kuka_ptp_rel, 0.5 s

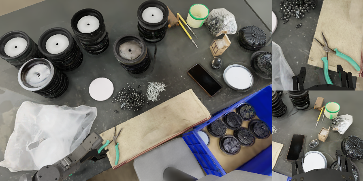R joints -67 63 96 -113 61 59 48, 361 -440 273, 76 31 -58, 38 -93 0, 72. L joints 41 83 -38 -113 -37 28 -64, 350 290 56, 21 -55 -81, -94 -33 -2, 72. Camera 267 159 790, 30 -12 -95, -41 -91 -1

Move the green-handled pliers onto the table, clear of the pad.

L: PTP_REL {A1 0.51, A2 1.01, A3 0.97, A4 0.16, A5 -0.69, A6 -0.74, A7 0.31}
